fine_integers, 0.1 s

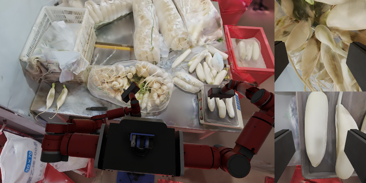R 465 -542 215, 17 -11 -98, -2 -99 11, 58. L 522 122 160, 76 26 -60, -60 63 -49, 68. Camera -104 13 1317, 45 3 -89, 9 -100 1
46534,-54175,21484,30207,-170,2527,5848,52172,12245,16025,-10529,19551,-1819,6846

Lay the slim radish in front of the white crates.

46541,-54158,21486,30207,-171,2555,5719,52164,12254,15997,-10515,19549,-1818,6356
